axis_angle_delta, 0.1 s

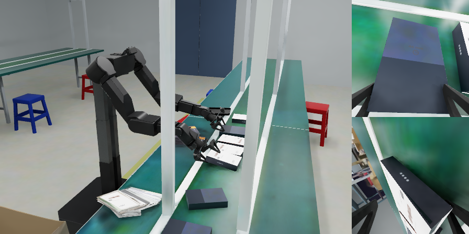R 662 -184 56, 74 22 -64, -67 9 -74, 98. L 626 288 36, 80 0 -60, 7 -99 10, 97. Camera 993 -1665 832, -32 88 -34, 94 34 0

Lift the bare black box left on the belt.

right position: -2.0 0.2 0.0; rotation: -0.94 -0.04 0.35 1.2; gripper: 10.0
left position: -1.3 -1.7 -1.9; rotation: 0.72 0.65 -0.24 6.3; gripper: 9.3
